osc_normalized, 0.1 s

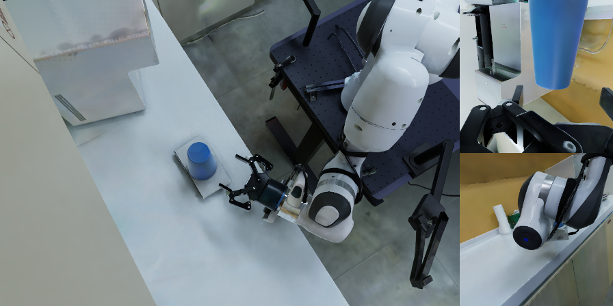R 564 35 148, 51 -86 0, 86 51 0, 88. Camera 674 239 1082, -14 -25 -96, -86 50 0

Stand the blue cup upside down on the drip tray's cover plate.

[0.000, 0.000, 0.000, 0.000, 0.000, 0.000, -1.00]
